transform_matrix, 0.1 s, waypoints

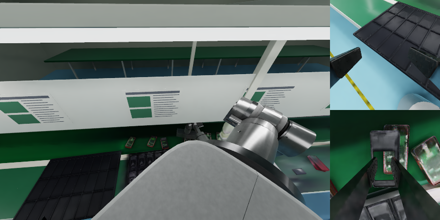R 346 -623 34, 17 -25 -95, -83 -55 0, 26. L 548 419 98, 73 0 -69, 2 -100 1, 94. Base. Head -45 41. Camera 41 -41 942, 53 -54 -66, -71 -71 0
right matrix: 0.526 -0.834 0.165 0.346 -0.795 -0.552 -0.252 -0.623 0.302 0.002 -0.953 0.034; gripper: 0.026
left matrix: 0.687 0.016 0.726 0.548 0.018 -1.000 0.005 0.419 0.726 0.010 -0.688 0.098; gripper: 0.094
base: 0.000 0.000 0.000
head: -0.783 0.717

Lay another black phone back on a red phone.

right matrix: 0.526 -0.834 0.165 0.346 -0.796 -0.551 -0.250 -0.643 0.299 0.000 -0.954 0.028; gripper: 0.034
base: 0.000 0.000 0.001
head: -0.781 0.717
